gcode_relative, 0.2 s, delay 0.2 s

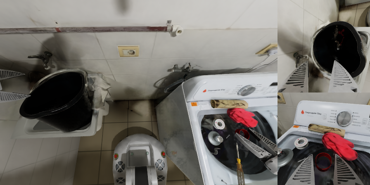R 495 -535 27, 78 17 -61, 24 -97 4, 67. L 711 487 203, 46 11 -88, -88 -11 -47, 78. Camera 532 23 560, 36 -2 -93, -3 -100 1

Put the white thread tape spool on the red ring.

T1 G91 G1 X-5.5 Y13.9 Z24.1 A0.3 B0.9 C0.8 S72.2
T2 G91 G1 X0.0 Y0.0 Z0.0 A0.0 B0.0 C0.0 S79.8
